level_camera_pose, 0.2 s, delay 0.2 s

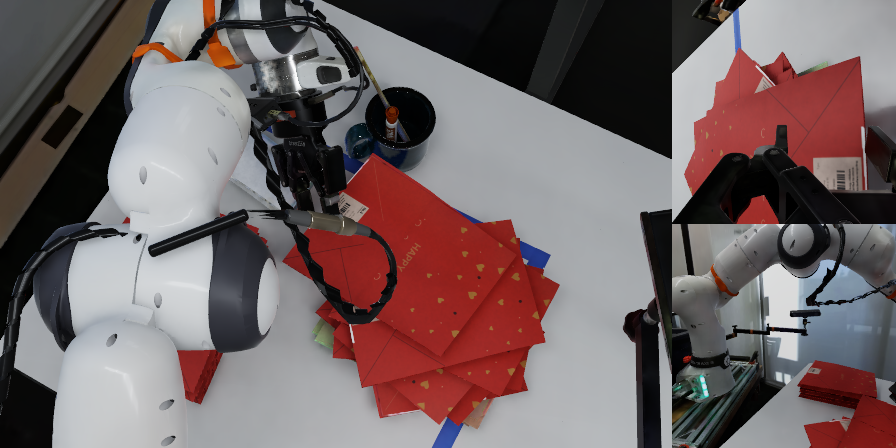R -23 1116 508, 20 62 -76, -54 71 44, 61. Camera 1251, 0 91 40, 100 0 0
R494779377520562424446571544061

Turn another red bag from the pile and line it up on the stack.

R490779378517561422445571544061
